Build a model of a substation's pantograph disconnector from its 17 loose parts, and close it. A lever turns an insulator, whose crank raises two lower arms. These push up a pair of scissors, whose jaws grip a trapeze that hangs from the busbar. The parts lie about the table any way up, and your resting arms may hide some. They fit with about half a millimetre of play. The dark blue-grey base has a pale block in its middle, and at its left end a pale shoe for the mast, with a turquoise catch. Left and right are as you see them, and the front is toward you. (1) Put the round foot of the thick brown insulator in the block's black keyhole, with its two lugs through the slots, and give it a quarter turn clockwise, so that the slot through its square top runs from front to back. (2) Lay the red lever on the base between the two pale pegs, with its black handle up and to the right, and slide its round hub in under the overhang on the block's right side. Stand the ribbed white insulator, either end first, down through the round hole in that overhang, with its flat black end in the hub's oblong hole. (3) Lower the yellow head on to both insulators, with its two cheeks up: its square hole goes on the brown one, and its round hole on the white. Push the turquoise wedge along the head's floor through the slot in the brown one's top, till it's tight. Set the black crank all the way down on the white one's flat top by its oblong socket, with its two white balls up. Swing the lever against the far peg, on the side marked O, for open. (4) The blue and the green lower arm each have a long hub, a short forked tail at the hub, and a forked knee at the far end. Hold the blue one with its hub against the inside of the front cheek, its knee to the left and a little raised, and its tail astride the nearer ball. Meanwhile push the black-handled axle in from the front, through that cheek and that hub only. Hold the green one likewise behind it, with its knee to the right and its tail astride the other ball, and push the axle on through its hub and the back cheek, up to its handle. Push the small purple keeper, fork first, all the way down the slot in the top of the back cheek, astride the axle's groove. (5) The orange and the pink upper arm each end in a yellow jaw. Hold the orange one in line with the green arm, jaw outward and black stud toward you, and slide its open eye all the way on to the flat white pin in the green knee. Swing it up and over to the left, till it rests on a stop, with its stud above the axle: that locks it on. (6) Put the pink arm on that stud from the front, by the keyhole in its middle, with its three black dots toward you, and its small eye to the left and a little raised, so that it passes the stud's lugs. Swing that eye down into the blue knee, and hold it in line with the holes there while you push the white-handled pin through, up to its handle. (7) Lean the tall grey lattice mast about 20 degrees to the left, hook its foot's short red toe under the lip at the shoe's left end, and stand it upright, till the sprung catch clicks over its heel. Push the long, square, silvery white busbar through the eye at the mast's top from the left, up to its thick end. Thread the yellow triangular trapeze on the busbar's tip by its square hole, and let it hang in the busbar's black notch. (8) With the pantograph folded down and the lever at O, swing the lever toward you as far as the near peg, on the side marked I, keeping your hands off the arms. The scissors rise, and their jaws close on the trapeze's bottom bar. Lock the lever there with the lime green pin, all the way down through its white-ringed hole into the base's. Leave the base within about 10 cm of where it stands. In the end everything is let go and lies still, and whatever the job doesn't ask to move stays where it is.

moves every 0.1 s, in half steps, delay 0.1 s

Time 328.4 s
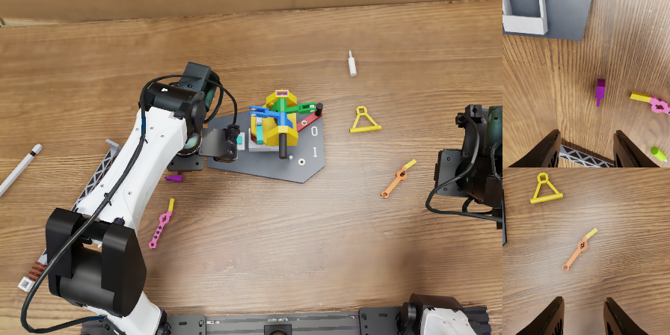C571 R575672309504589544600501490028 L459701325480598507505508400037

L487536473486508512500
L488538470487506509500
L487542469486504507500
L486548462482502509500
L484552459479502508500
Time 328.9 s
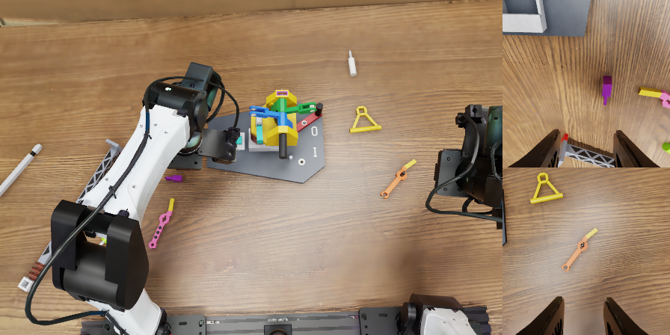C571 R575672309504589544600501490028 L458703326477597507500508400037

L484550459481500507500
L486544458481500507500
L488538457481500507500
L490536458483500506500
L490536458483500506500
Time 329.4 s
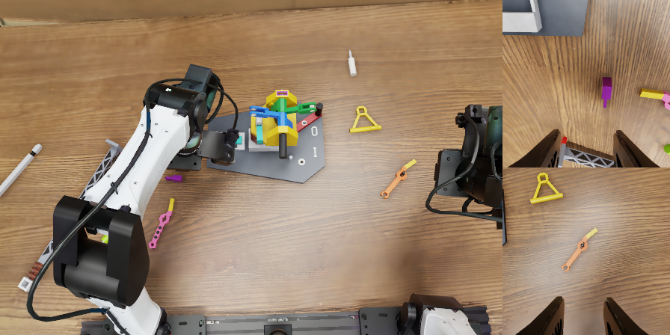C571 R575672309504589544600501490028 L457705326477597506500507400037

L490536458483500506500
L492528466486500507500
L496518478491500504500
L498508487
L498504492
